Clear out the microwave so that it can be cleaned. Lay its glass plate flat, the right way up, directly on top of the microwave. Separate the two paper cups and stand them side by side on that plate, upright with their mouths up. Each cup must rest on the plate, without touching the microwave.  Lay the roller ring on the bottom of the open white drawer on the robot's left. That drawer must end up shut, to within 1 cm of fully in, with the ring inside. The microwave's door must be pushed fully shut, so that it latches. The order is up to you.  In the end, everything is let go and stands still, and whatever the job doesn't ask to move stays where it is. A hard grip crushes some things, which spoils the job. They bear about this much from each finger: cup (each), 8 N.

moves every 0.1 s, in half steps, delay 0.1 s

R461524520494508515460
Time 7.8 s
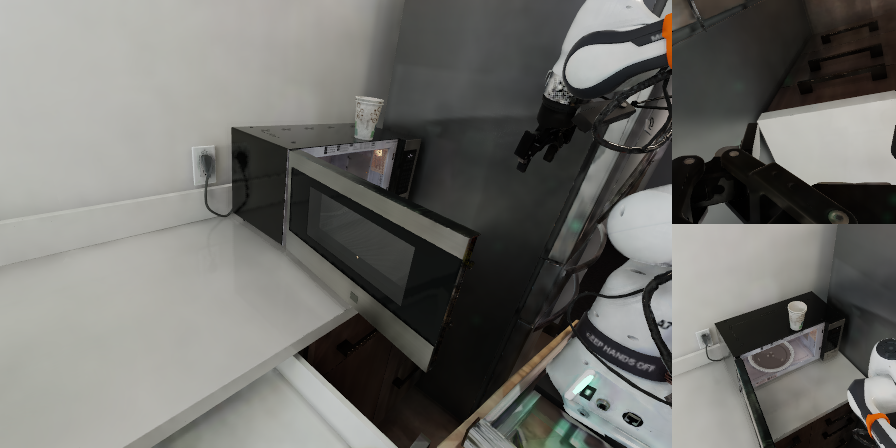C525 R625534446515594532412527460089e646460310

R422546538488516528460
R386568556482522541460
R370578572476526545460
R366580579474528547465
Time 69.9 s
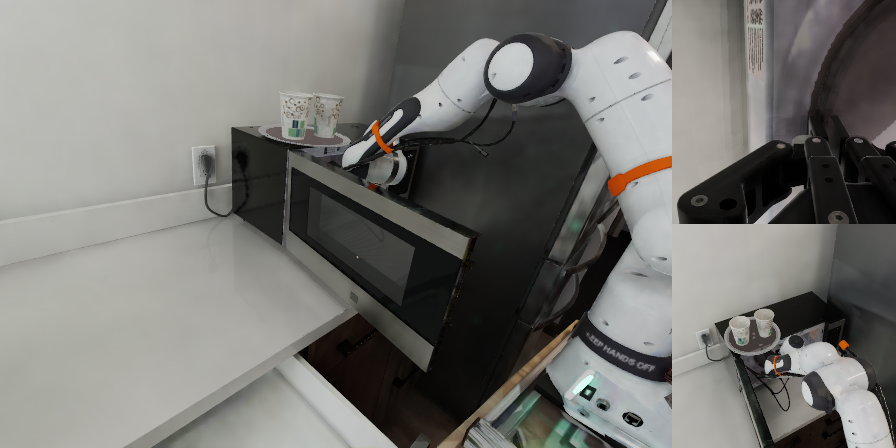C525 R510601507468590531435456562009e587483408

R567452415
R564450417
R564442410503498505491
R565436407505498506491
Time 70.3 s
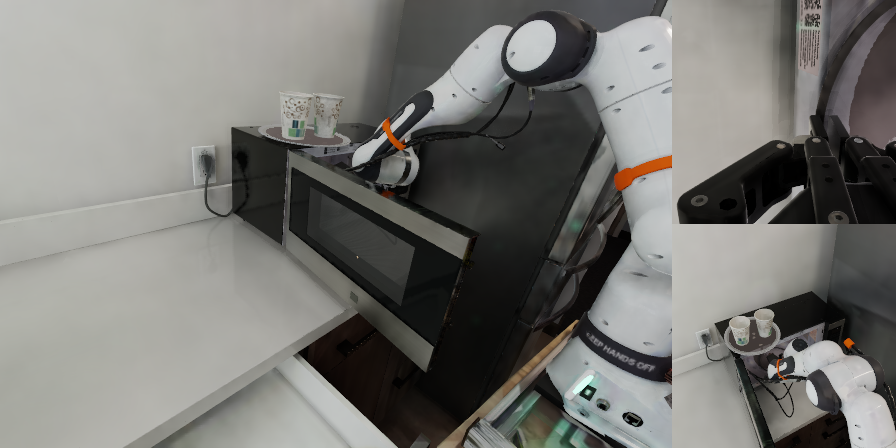C525 R518599499470591530435458563009e590476405

R567434407505498506491
R571432406505498506491
R574430405505496506491
R576428406505496504491
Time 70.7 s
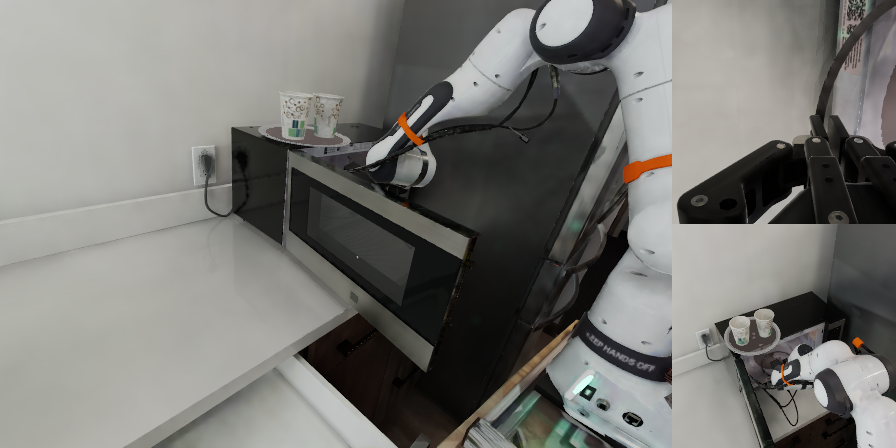C525 R526596489469590530436457564009e596468400

R562436424505496504491
R564436425507498504491
R564436423507498504491
R572434417508498502491
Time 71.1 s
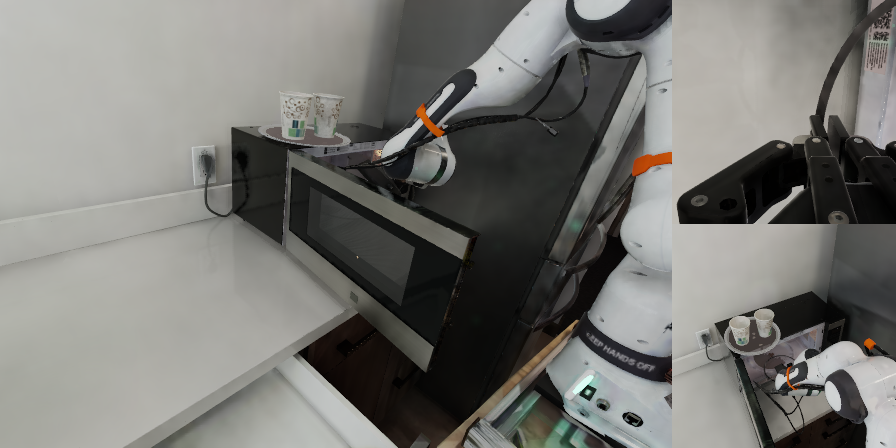C525 R534591480468590529436457564009e603460393

R564440431508498500491
R566436430508498500491
R570436427510498501491
R575434422510496501491
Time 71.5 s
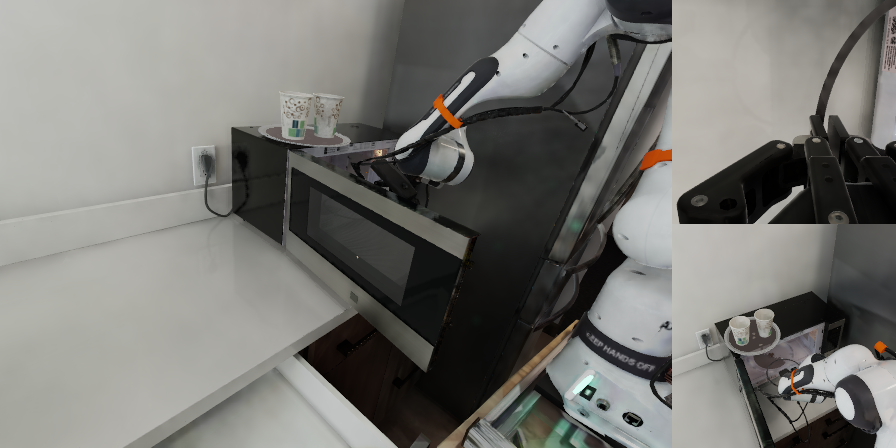C525 R541586470467590528437457565009e610454385

R567440436511496499491
R573420428511496497491
R578402412509496496491
R572372404507494496491
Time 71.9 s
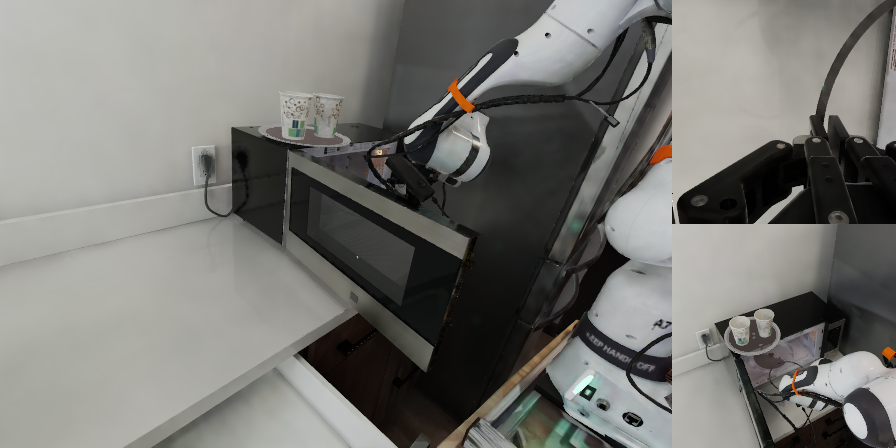C525 R547581462466590528437456564009e614450375

R558388423509494496491
R552372428511496497491
R538364434509498498491
R525350436507498498491
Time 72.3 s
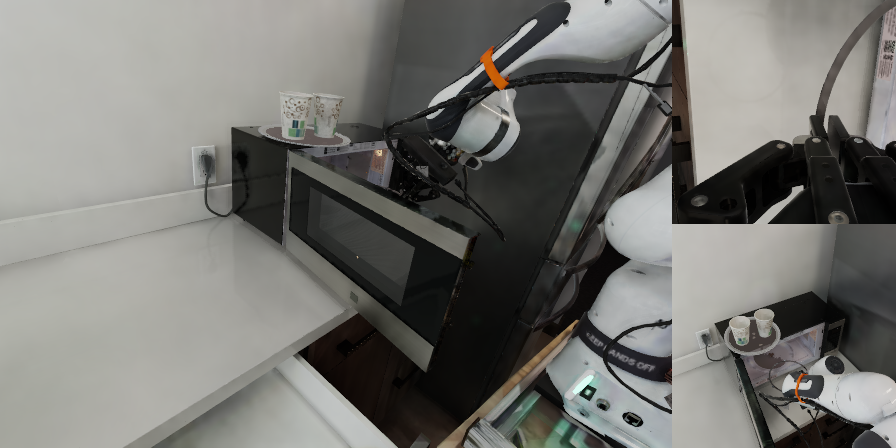C525 R551566453465590527434456561009e620446353

R516336444509498496491
R511332447509498496491
R508330452509498496491
R503332455509498496491
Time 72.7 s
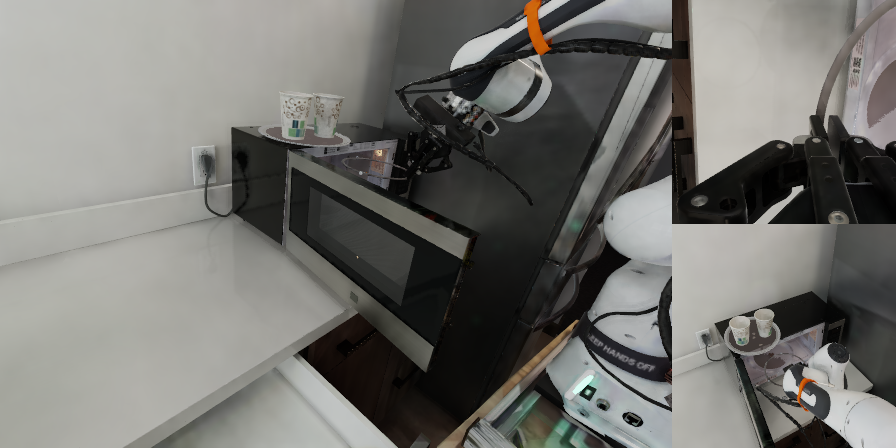C525 R550544445464590526432456559009e625449331

R508380471507500496491
R513430483507502498491
R516472494505502497491
R516494501
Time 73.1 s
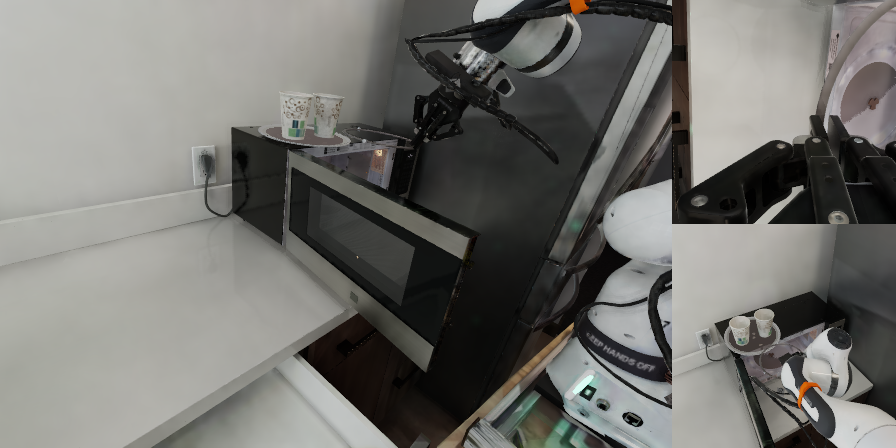C525 R548527440464589527432455557009e628453319

R514496502
R512496501
R511496499
R507496498
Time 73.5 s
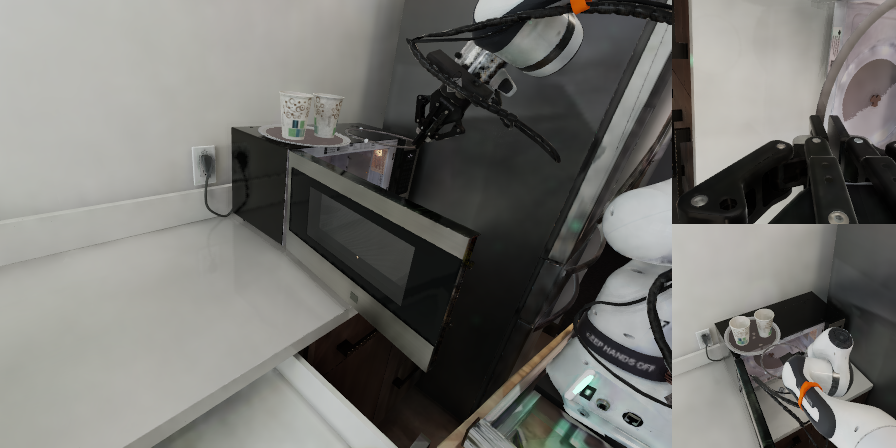C525 R550527441464589527432455558009e628454318

R506496495
R504498495
R503502497
hold
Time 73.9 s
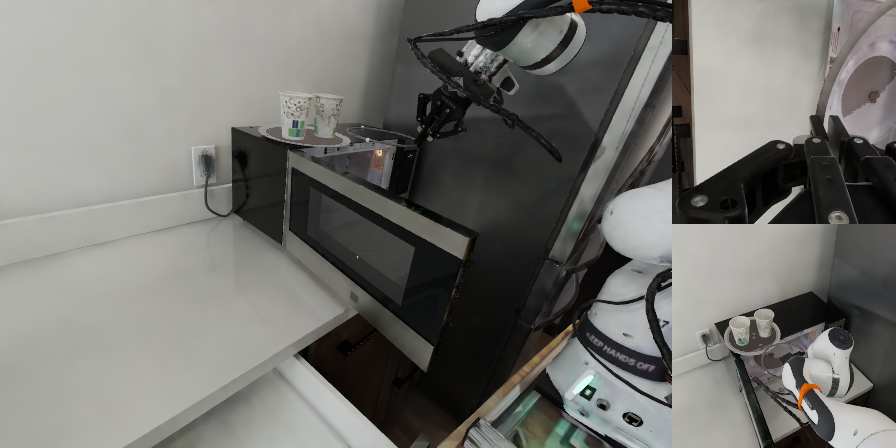C525 R550526441465589529432455557009e628454317

hold
hold
hold
hold
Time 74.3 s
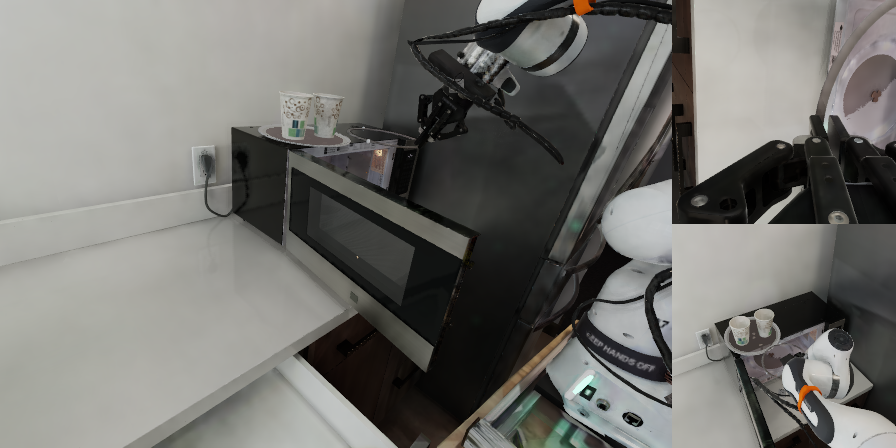C525 R551527440466589529431455557009e628455316

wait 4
R494498500e503498503
R485496494499496502491e508496507
R470494481498492501491e517494511
R451492467497488503491e530490519
R433488451495484503491e542486529
R420484439493480504491e552482542
R411482428491478504491e557478554
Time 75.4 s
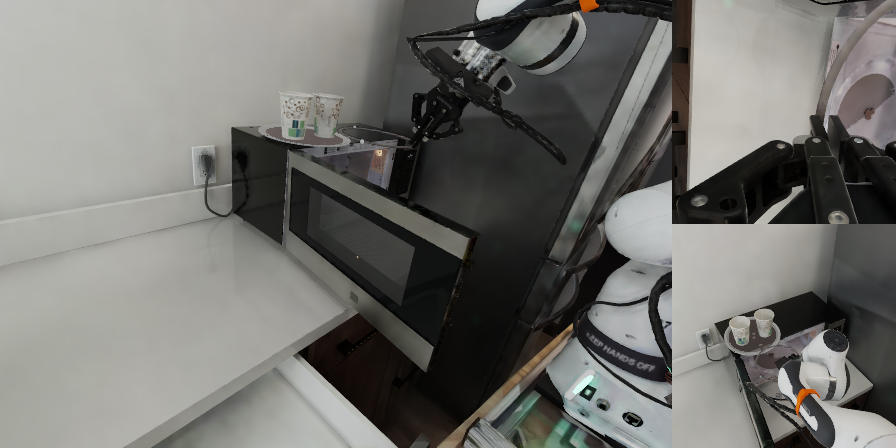C525 R545526435463589526428455552009e631454317

R404484415489476503491e558476565
R399486404487476500491e555474577
R396490392485474500491e550474586
R395492382484472497491e541474595
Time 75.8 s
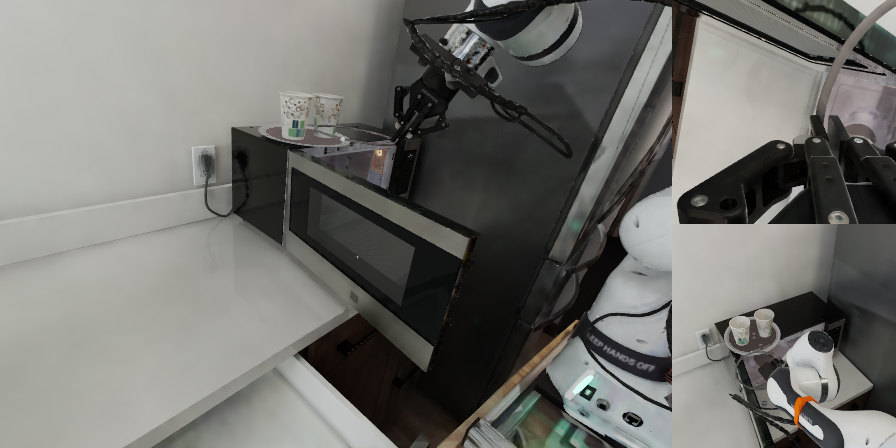C525 R532523422459589518421455542009e639452323

R397496374485470495491e531474601
R400500366485470494491e519476606
R404504357486470490491e506478608
R410510351489470488491e492480606
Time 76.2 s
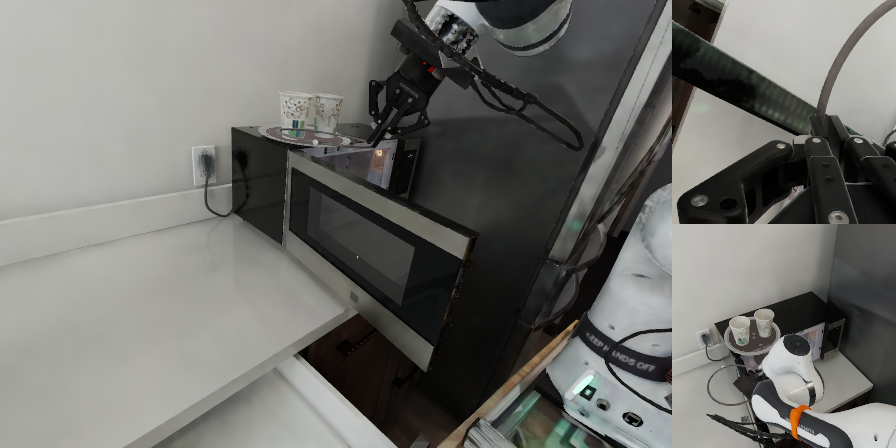C525 R517522402458590507414458530009e645449335

R418514347491470487491e479482600
R425518344494470486491e466484594
R434520343496472486491e456486585
R441522345498472485491e446488576
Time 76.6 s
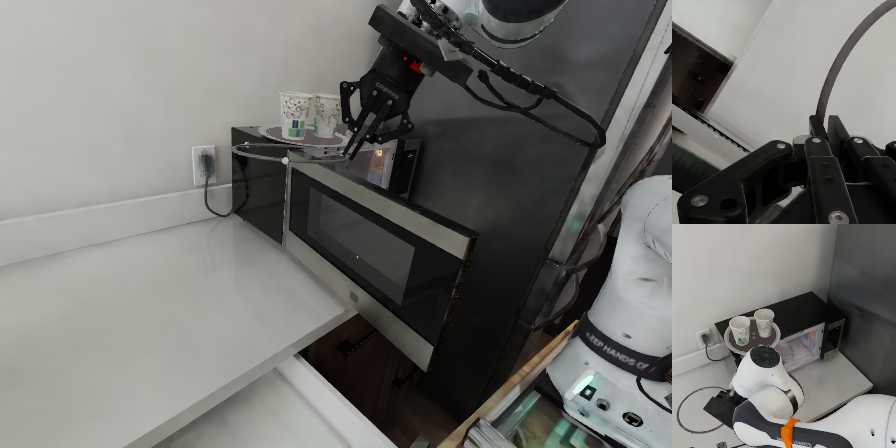C525 R506524378461592497409462515009e645447348

R449524347500474485491e437490565
R457526350505476485491e432492553
R463528356506478485491e430494540
R470528362508480488491e431496530
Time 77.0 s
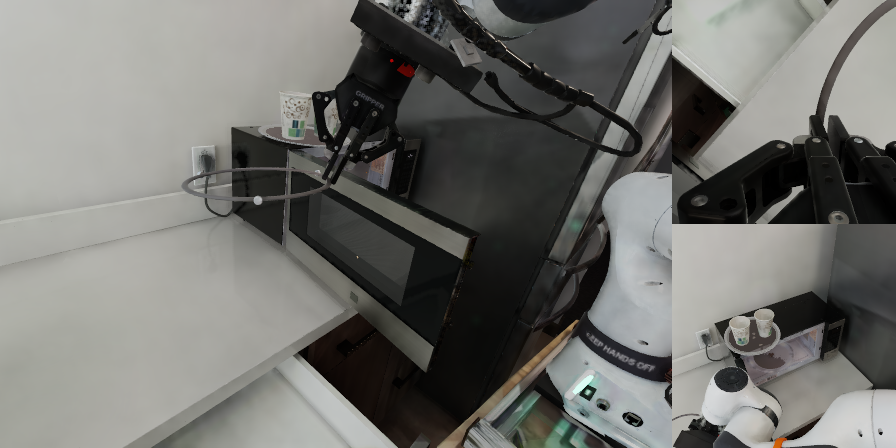C525 R499527354467594491406467499009e639446357

R477526372509482490491e434496518
R482524384509484490491e438498511
R488522399510486493491e444498505
R491520412510490493491e450500500
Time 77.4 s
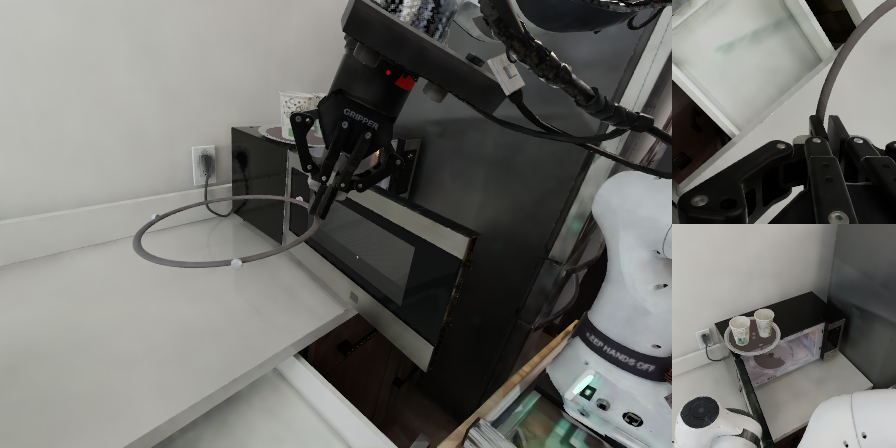C525 R497530334472595491405470486009e632446360

R492516427510492495491e457500496
R494514444508496494491e464500496
R494510465507500496491e472500496
R494506484505502497491e480500496
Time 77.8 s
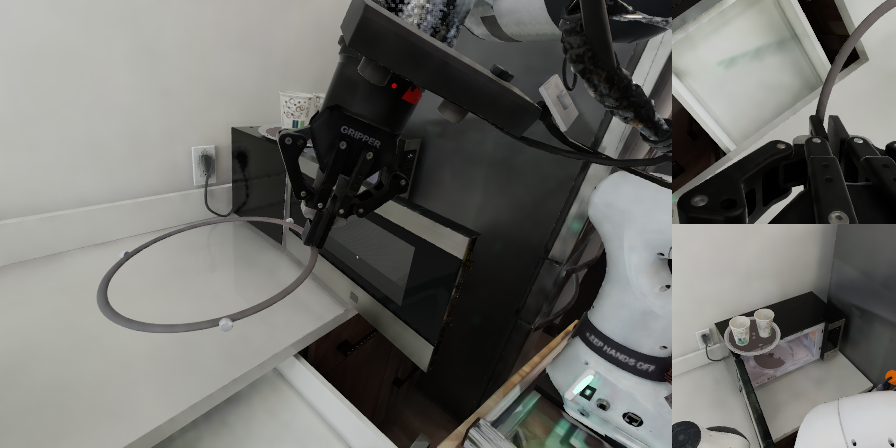C525 R497532322474596492406473479009e627446360

R495504494505504497491
R496504499503504497491
R496504499503504497491
R496504499503504497491
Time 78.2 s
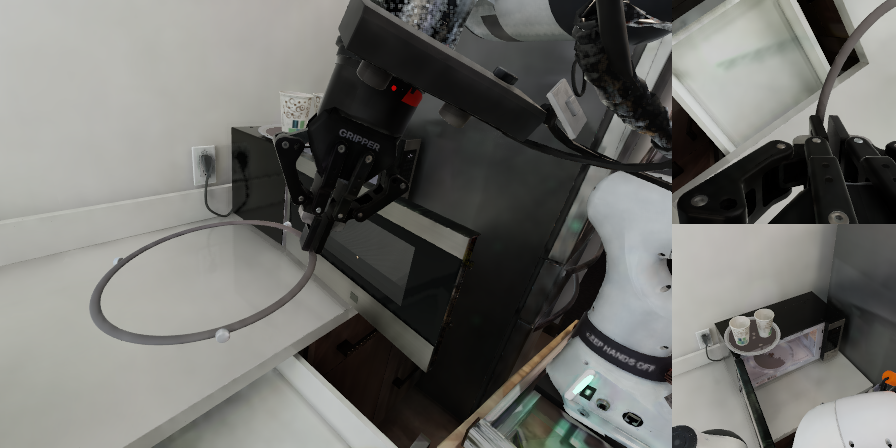C525 R496532321474596493406473478009e626446360

R497504497
R497504495
R497502497
hold
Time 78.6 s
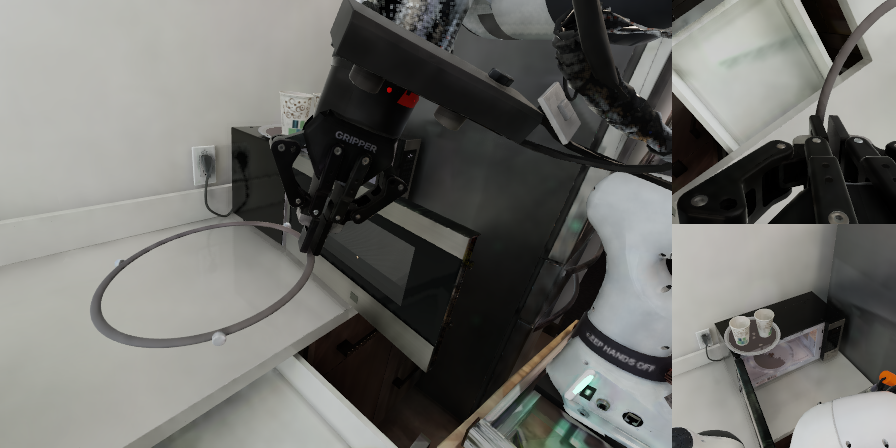C525 R496533321475597494406474479009e625446360

hold
hold
hold
hold
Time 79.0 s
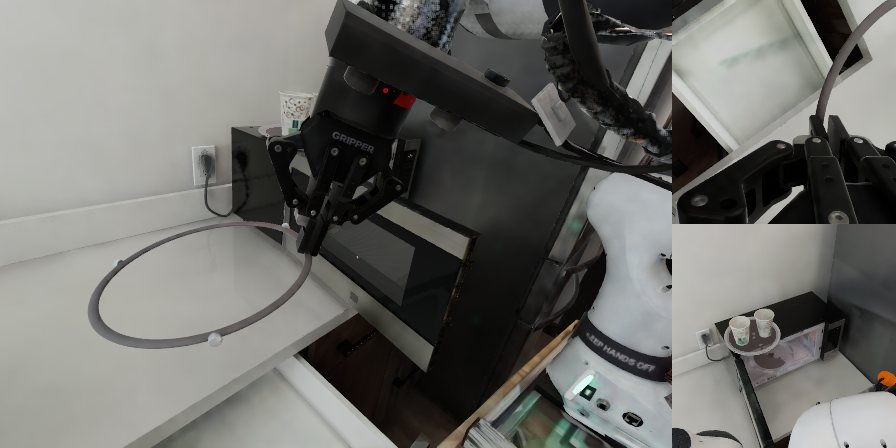C525 R496533321475597494405475480009e624446359

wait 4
R511548499499506502491
R517596499501510502491
R521642498501516504491
R523666499501516504491
R524674497498518506491
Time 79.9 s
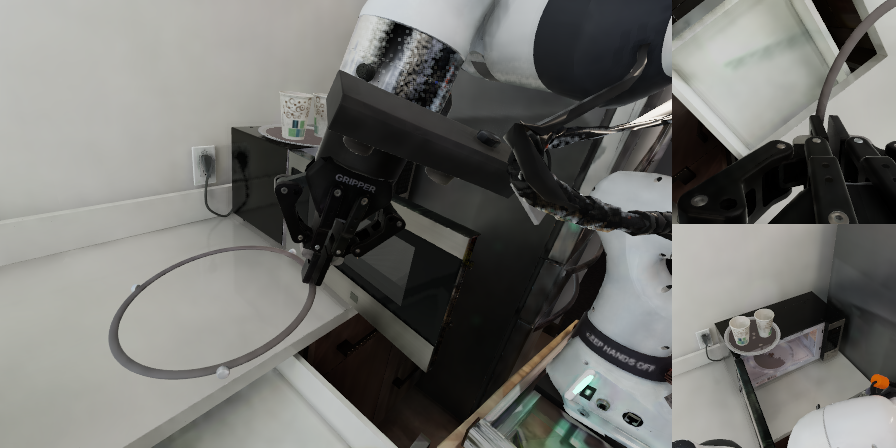C525 R498545321475597497405475484009e622446358

R521670498498518506491
R521668500498520506491
R520666502498520506491
R519664499498520508491
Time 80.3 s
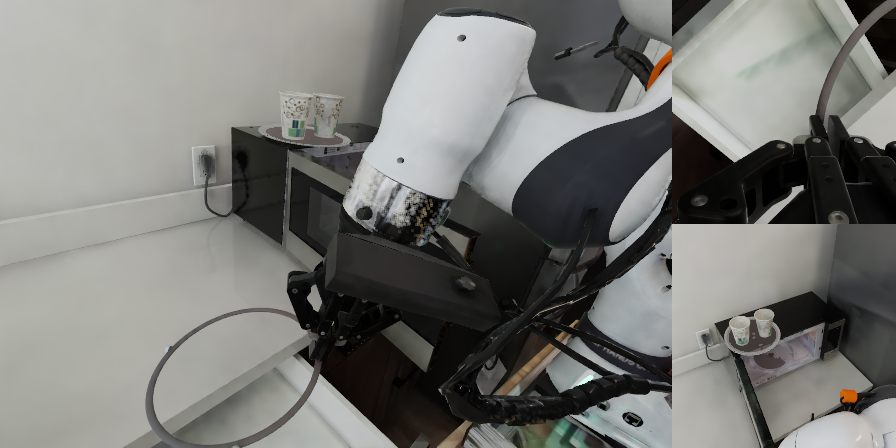C525 R502570321474597499404474492009e613447352

R519666499496520507491
R519668499496518505491
R519668499496518505491
R516668501496520505491
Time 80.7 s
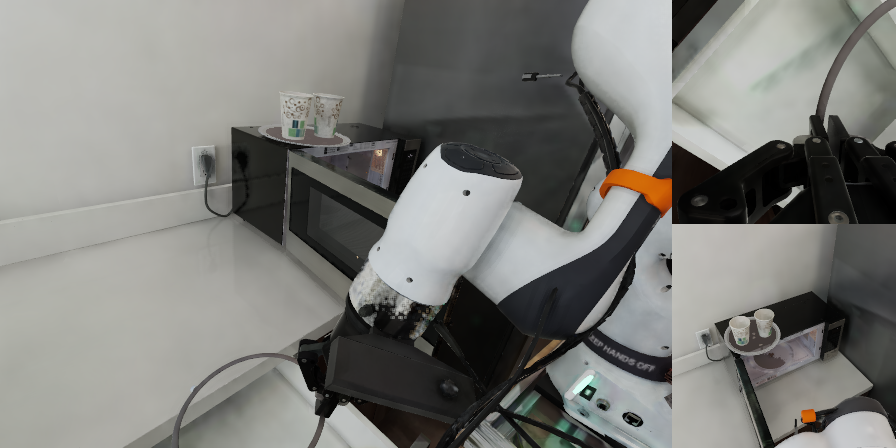C525 R506594321472596502404472501009e599452343

R515666498496520505491
R502658501498520508491
R486650506499520510491
R465634513500520513491
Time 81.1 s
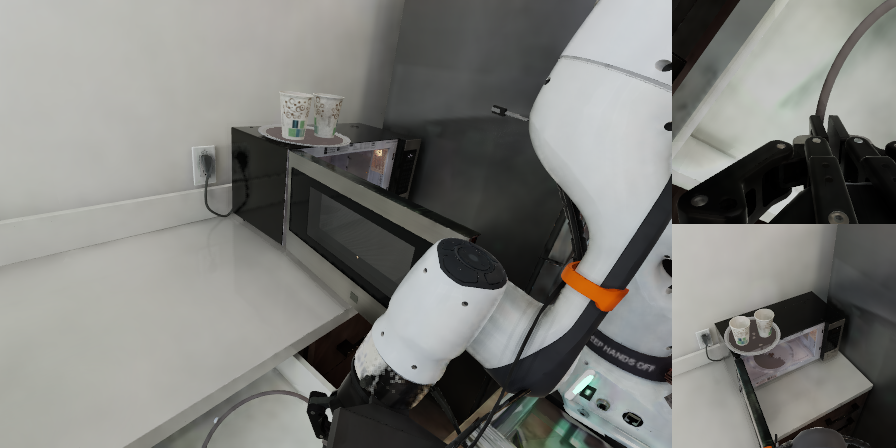C525 R510617321472596504405472511009e584464328

R453624518500520515491
R444612521500520515491
R443606523500520515491
R448592520500518515491
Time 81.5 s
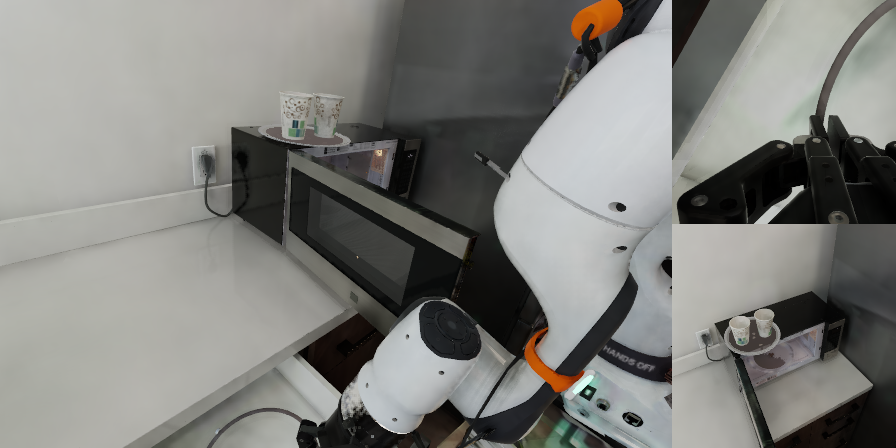C525 R506635324469595508407468519009e574480315

R454582516498516514491
R463568512499514512491
R468558509497512510491
R477538506496508507491e478546496
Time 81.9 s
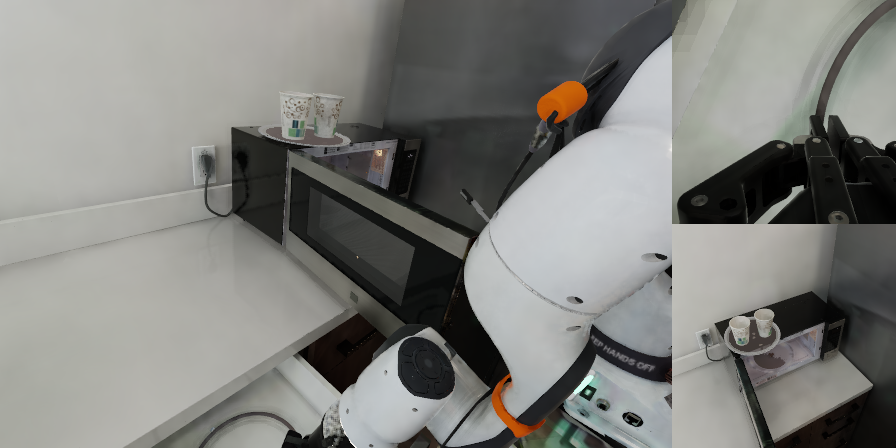C525 R500646327465593512410463524009e569493309

R485522502496506507491
R492510500494504505491
R496504501494504505491
R498502501495502503491
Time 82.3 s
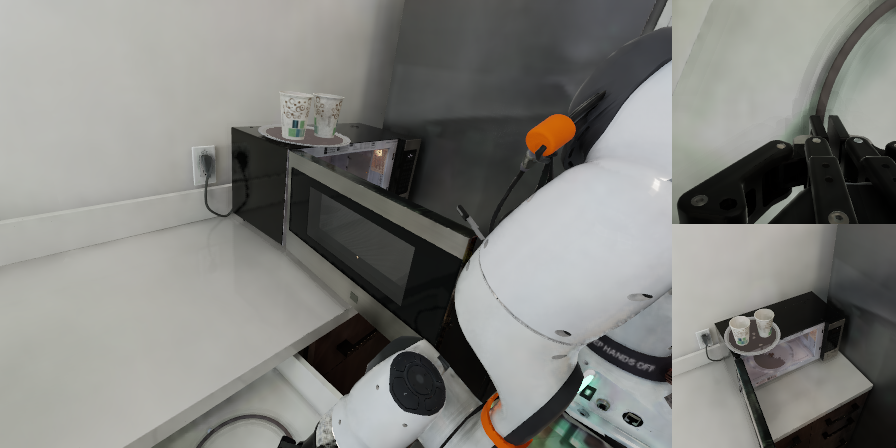C525 R498650327464592513411462526009e568498308

R499502502495502503491
R501502502
R501502504
R503502505
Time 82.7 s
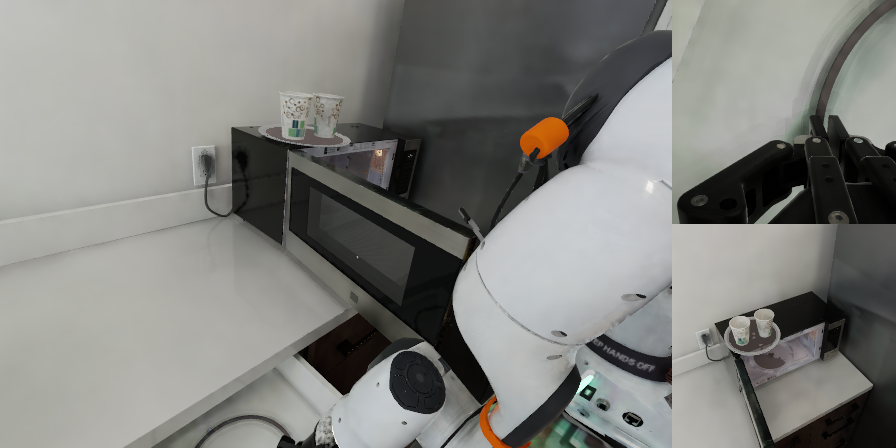C525 R497650327463592512412461528009e567499308

R503500503
R504500499
R504500499
R504498499
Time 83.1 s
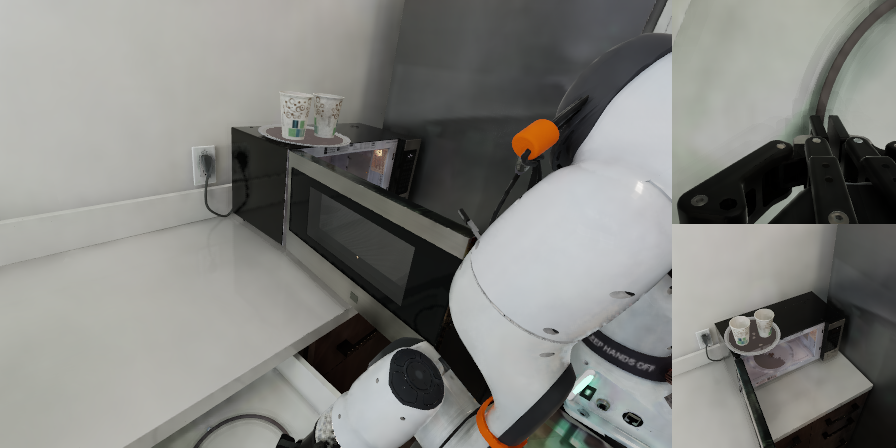C525 R497650327463592512412461528009e567499309

R504498499
R504498499
R502498499500500500519
R502498499500500500519
R502498499500500500519
R501498498502500501510
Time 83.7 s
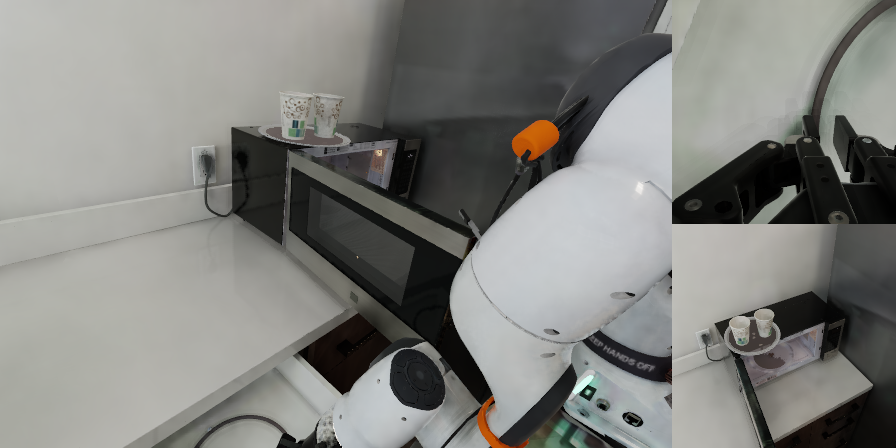C525 R498650327463592511412461528028e567499309

hold
hold
R498496501
R498498506
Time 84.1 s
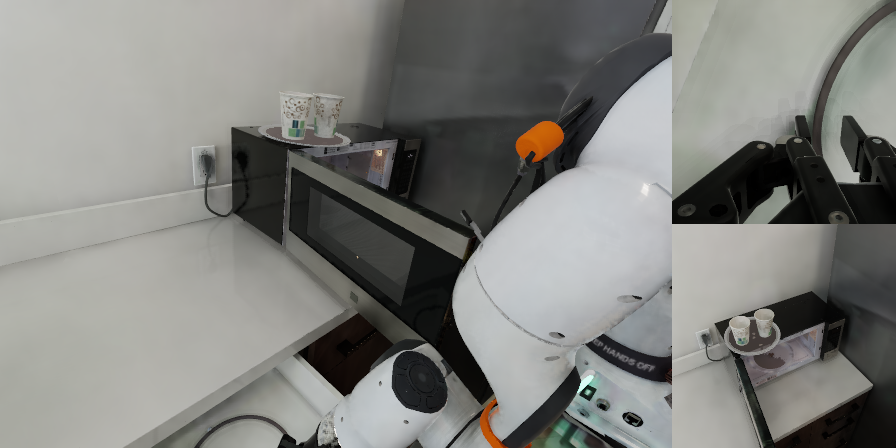C525 R498650326463592511412461528028e567499308

R498498508
R498498506
hold
R501470498
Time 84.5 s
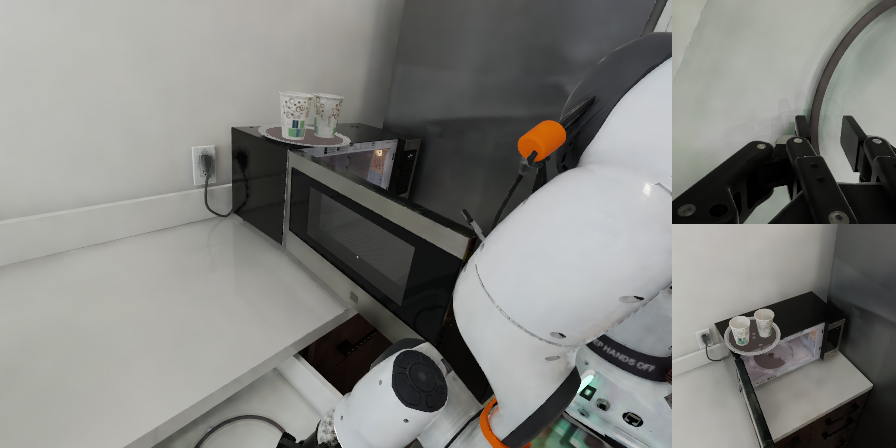C525 R498650327463592512412461527028e568498308

R504440495
R517408478505482491500
R534384462511464483500
R551374446516444473500
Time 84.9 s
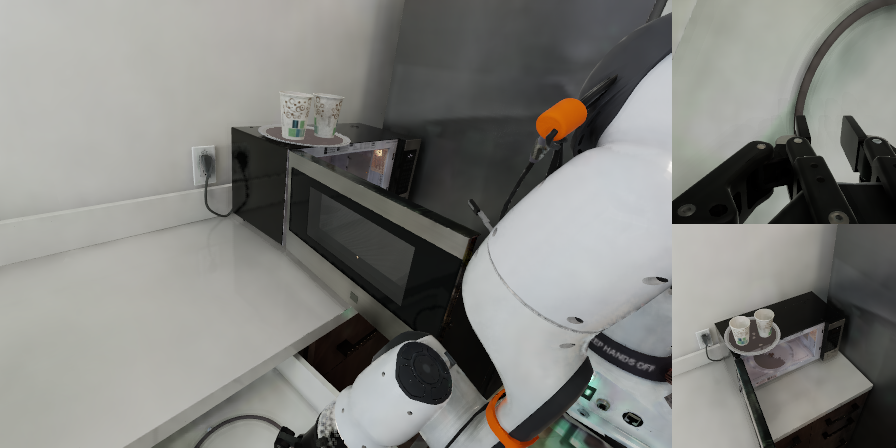C525 R497644326462592512411460523028e570493309

R562368439520434468500
R568384430522428469500
R570400425523424471500
R572432411522422475500
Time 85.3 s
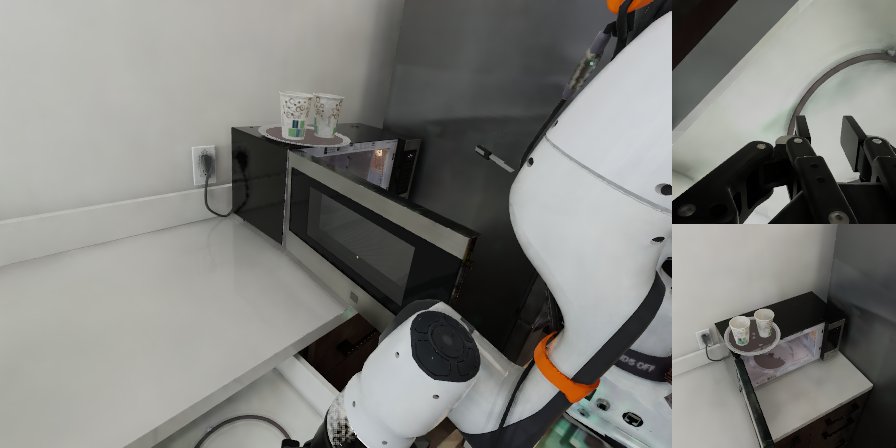C525 R504628316471595511404472490028e579475315

R572456402523420478500
R569478399523420480500
R563488398524418482500
R548518414523424484500e507508477
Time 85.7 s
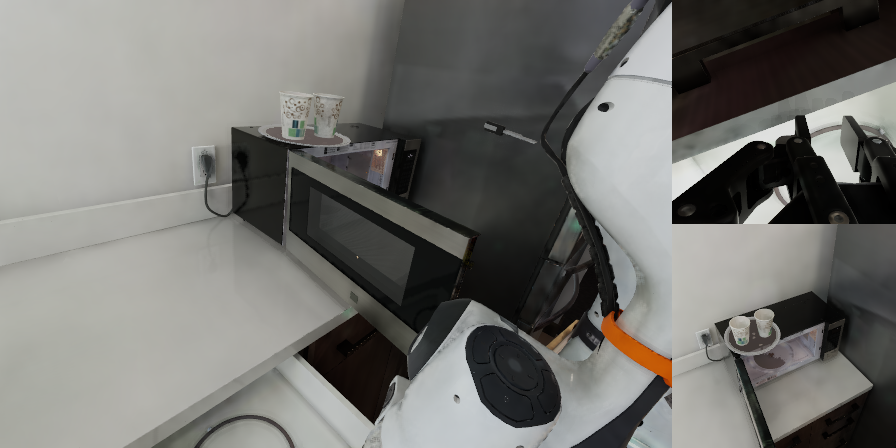C525 R515622300478597511414486451028e586467319

R532542428520428487500
R504570464517442492500
R484594491516454496500
R445584532516472503500
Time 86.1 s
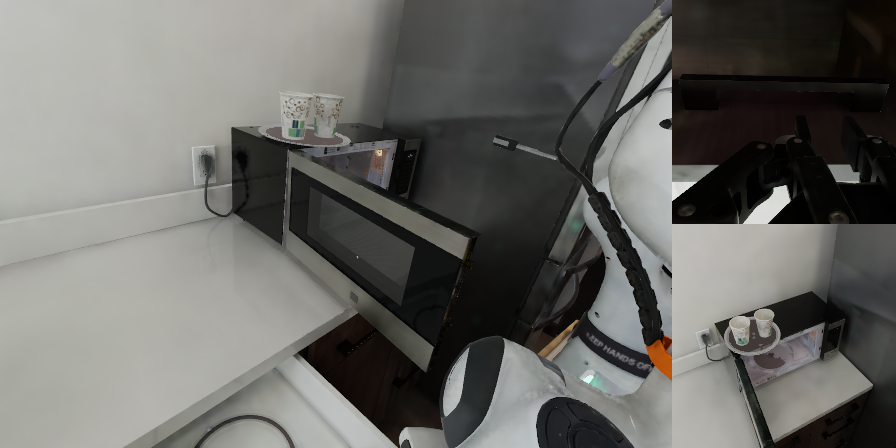C525 R523626290481597513434497425028e587469315

R413564556514484510500
R391538574513492514500
R382520582511494518500
R375510591513498519500
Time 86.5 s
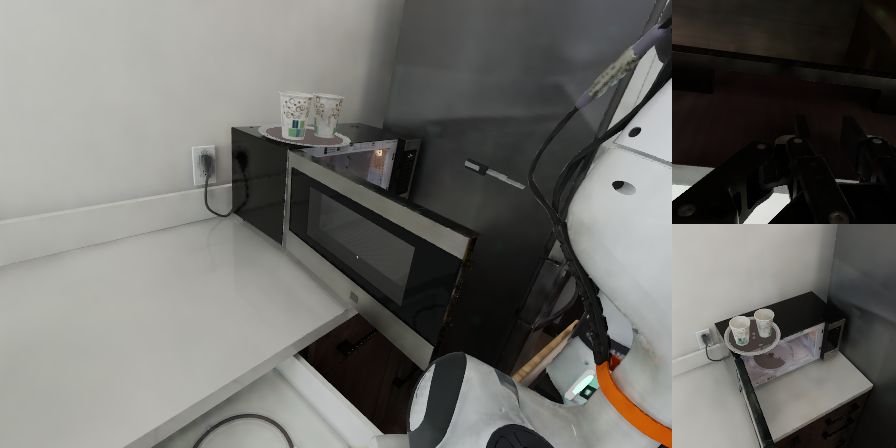C525 R517635297478596518439501421028e582477310

R368506601515500519500
R365506604515500519500
R368506603515500521500
R370506601515500521500
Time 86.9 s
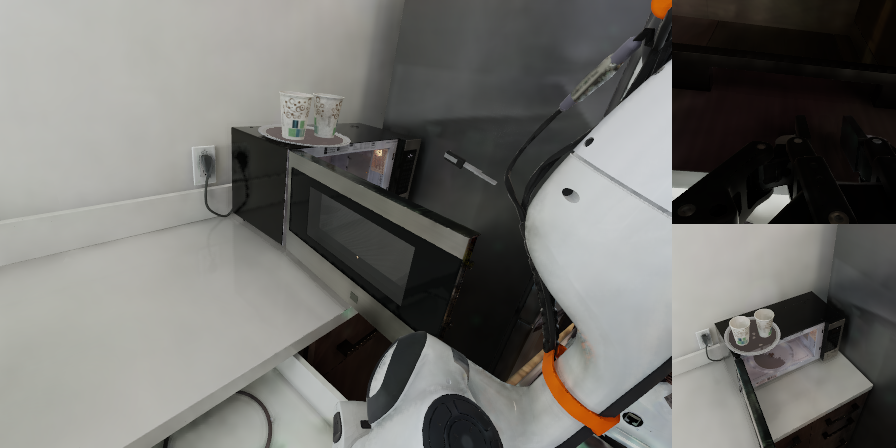C525 R503635310472593524437501422028e578481309

R373506600515500519500
R373506598515500519500
R373506598515500519500
R375506599513500519500
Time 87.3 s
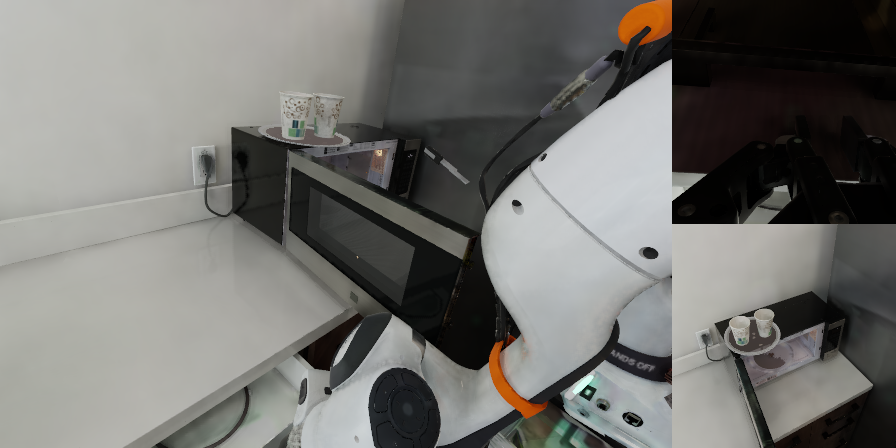C525 R488635324466589531435501424028e574488307

R375508599513500519500
R390508584510500515500
R405508568507498512500
R425508551505496510500
